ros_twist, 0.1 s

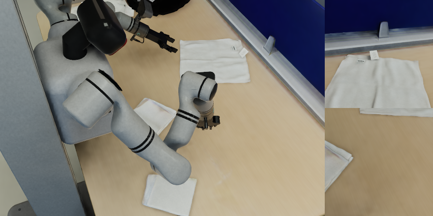R 352 -136 157, 29 27 -92, 90 -40 16, 20. L 424 327 143, 80 -21 -56, -24 -97 2, 64. Camera -70 -785 1082, 25 62 -74, 93 -37 0

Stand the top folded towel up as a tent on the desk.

right_twist: {linear: {x: -0.042, y: 0.130, z: 0.013}, angular: {x: -0.39, y: 0.23, z: 0.50}}
right_gripper: {position: 0.020}
left_twist: {linear: {x: 0.000, y: 0.000, z: 0.000}, angular: {x: 0.00, y: 0.00, z: 0.00}}
left_gripper: {position: 0.064}
